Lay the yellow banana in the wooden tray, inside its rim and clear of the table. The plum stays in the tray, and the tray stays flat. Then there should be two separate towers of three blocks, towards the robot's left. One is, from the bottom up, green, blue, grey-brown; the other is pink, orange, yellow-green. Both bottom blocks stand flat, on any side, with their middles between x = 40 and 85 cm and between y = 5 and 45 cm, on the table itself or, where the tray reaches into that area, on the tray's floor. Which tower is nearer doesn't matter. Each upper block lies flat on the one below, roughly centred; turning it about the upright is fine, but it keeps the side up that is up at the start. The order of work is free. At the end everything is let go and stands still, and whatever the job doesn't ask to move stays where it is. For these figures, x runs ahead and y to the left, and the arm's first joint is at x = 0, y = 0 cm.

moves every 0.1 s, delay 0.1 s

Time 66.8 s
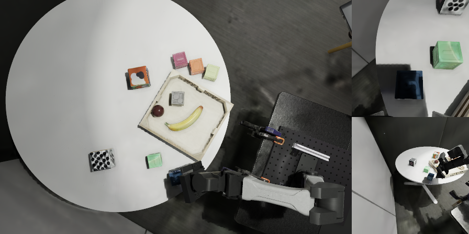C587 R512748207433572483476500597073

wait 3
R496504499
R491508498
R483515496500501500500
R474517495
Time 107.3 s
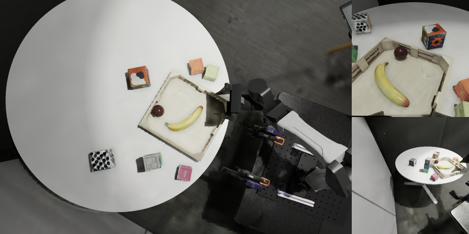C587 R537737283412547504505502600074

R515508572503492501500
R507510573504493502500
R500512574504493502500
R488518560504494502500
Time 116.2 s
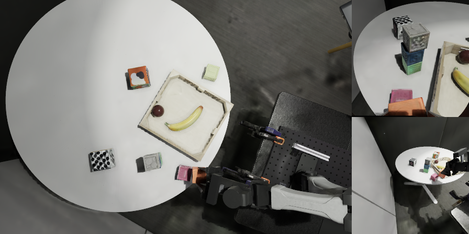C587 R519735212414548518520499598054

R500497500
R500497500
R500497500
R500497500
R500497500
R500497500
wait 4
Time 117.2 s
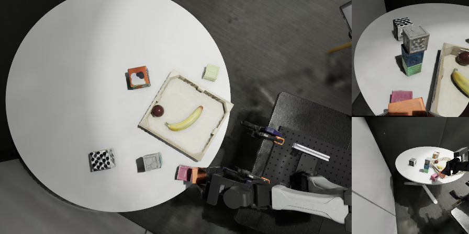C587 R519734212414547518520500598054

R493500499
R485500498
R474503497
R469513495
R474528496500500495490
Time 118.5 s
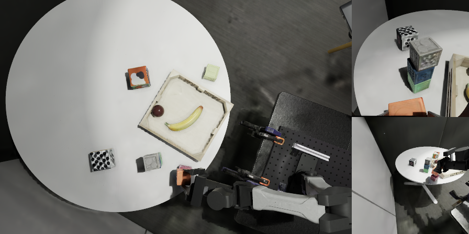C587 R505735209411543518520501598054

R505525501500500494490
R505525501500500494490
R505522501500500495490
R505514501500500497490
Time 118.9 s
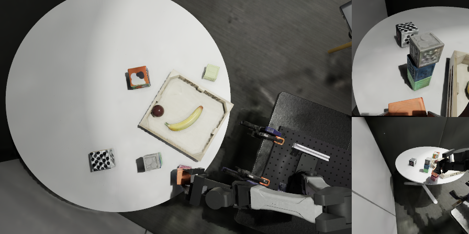C587 R505739210413545518520500598054

R504508501
R504506500
R503504500
R502503500
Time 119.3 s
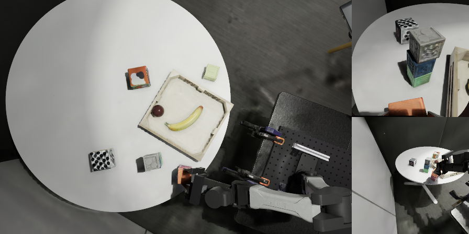C587 R506741210413547518520500598054

hold
hold
hold
R500500500500500500520
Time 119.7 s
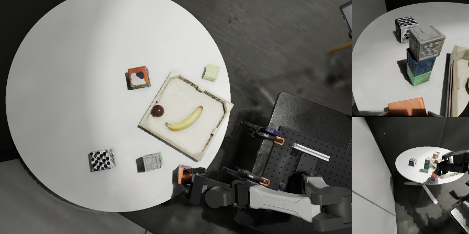C587 R506741210414547518520500598054

R500500500500500500520
R500500500500500500519
hold
hold
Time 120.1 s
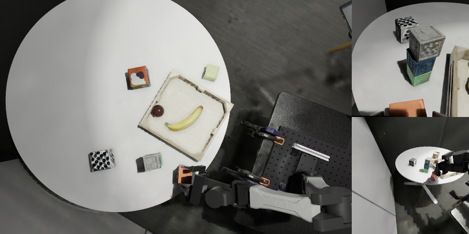C587 R506741210413547518520500598074

hold
R502482500500500502500
R503463501500500505500
R514448511500500505500
R522432521500500507500
R531440541500500504500
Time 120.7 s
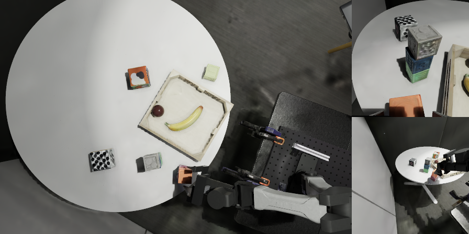C587 R510736211414549518520500598074

R538458557501500500500
R537478568501499496500
R533485569502497495500
R530494567501495493500
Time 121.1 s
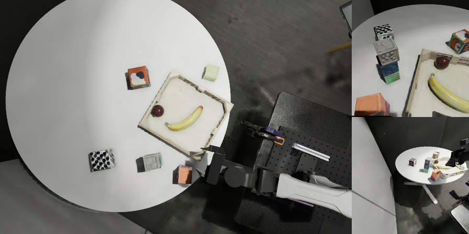C587 R522726232418552523528501596074

R527495565501493493500
R522491567502493495500
R521494570502493494500
R524500570501493492500
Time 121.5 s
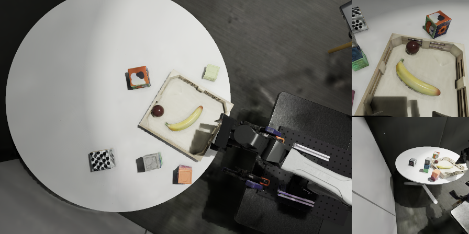C587 R535730257426563524531501595074

R525501571501493492500
R523500571501493493500
R522500572502493494500
R520503573502493495500
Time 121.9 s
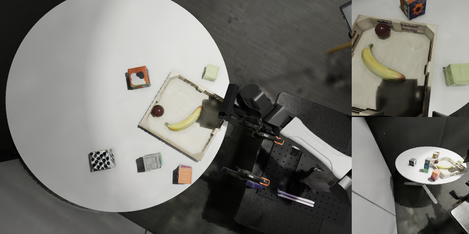C587 R546735281436574520533503595074

R518506574503494495500
R508510566504494497500
R499513558504494499500
R489512541505494501500
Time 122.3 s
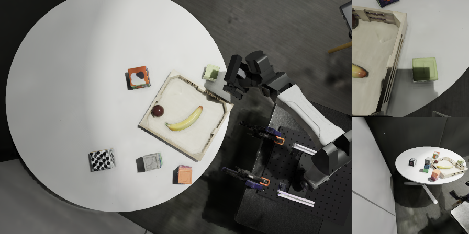C587 R553742304442579517532503595074

R482510530505495502500
R483505517504496502500
R484501512503497502500
R489496508503498502500
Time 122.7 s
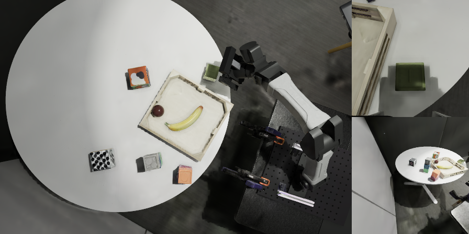C587 R551749312442580516530503595074

R491493507503498502500
R492491505503498502500
R492491505503498502500
R492491505503498502500
R492491505503498502500
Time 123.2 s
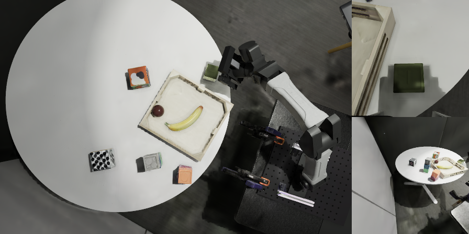C587 R550750312442580516530503595074

R493492504503498501500
R496496502
R498499500
hold
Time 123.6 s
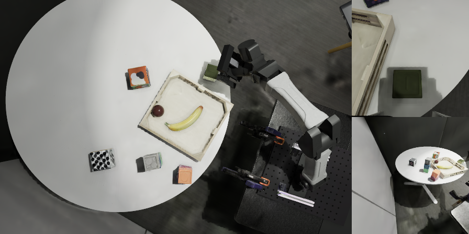C587 R548748314441579518529500596074

hold
hold
R496505500
R492509501
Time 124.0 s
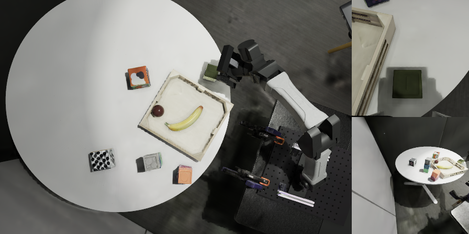C587 R548748314441579518529500596074

R484517504
R477522506
R477523506
R480522506499503500500
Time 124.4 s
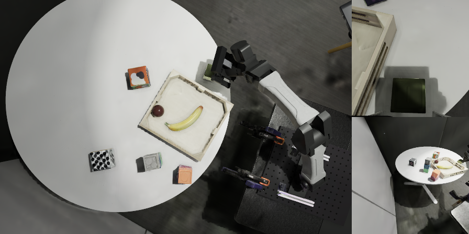C587 R542754315440578516526500597074

R486516506499504500500
R490511508500504500500
R494506508500504499500
R496503507501504499500
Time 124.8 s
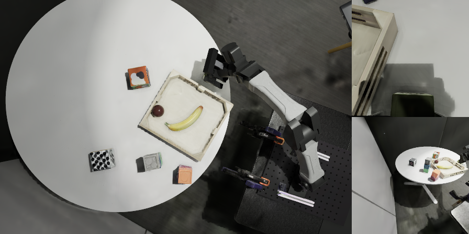C587 R537761315440578515525502597074

R499501505501504499500
R501501503500504499500
R502501503500504499500
R502501503500504499500
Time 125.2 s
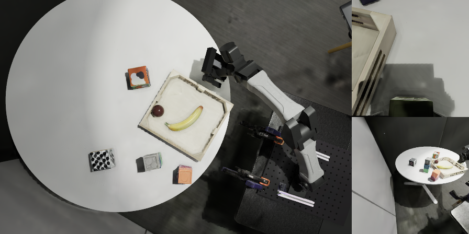C587 R536761316439578515526501597074

R502501503500504499500
R502500503500503499500
R502501502500503499500
R501500502
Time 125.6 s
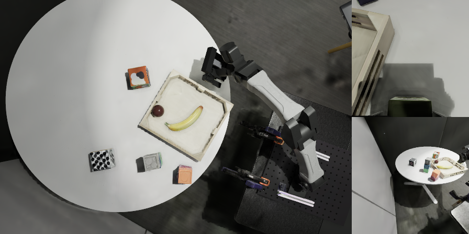C587 R536761316440578516528501596074

hold
hold
hold
hold
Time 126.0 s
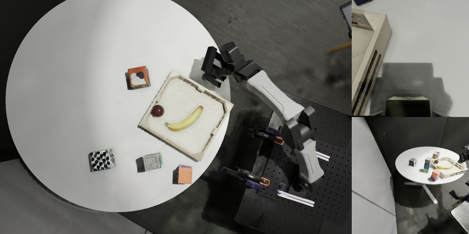C587 R536761317441579517529501596074

R500500500500499500460
R500500500500499500460
R500500500500499500460
R500500499500500500460
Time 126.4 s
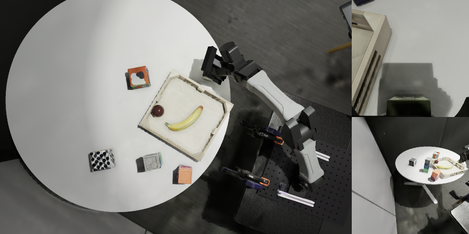C587 R536761317441579517529501596049

R500500499500500500460
R501500499500500500460
R499479502502499501490
R497457503505499503490
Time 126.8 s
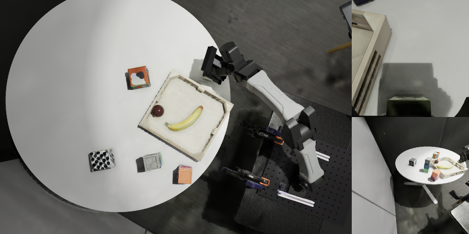C587 R536761317441579517529501596049

R499444504505500503490
R501434504506499504490
R503424494506498504490
R505417484507498505490
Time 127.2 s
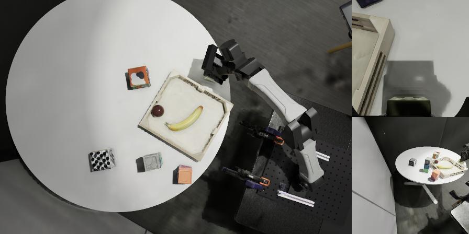C587 R537755315443581515529503596049

R500422464507496506490
R494434445507495506490
R490458425503494503490
R489478414500494500490
